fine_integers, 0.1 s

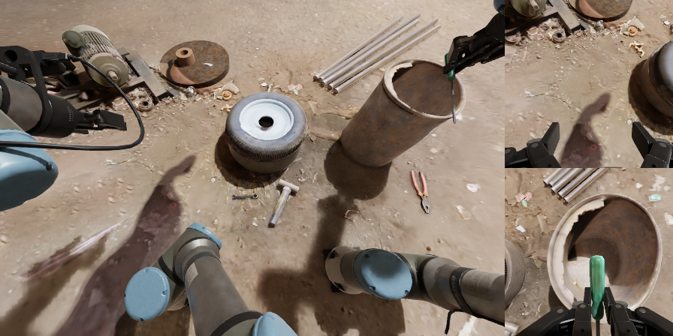R 472 -532 447, 28 -11 -95, -20 -98 6, 18. L 371 365 416, 48 0 -88, 2 -100 1, 88. Camera 63 28 772, 44 -2 -90, -7 -100 -1
47250,-53220,44721,30085,-2985,4449,1824,37074,36480,41571,30394,375,7828,8759

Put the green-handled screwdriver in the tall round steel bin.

51662,-56709,48208,29610,-4905,5034,52,37074,36480,41575,30394,375,7828,8760
